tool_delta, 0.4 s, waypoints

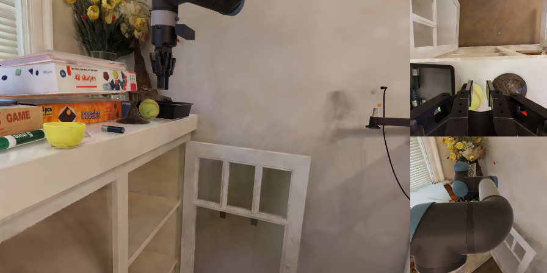R -126 -13 791, 1 100 2, -28 2 -96, 21. Camera 103, 1 18 98, 100 -6 0

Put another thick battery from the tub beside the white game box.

R482346535502501503501
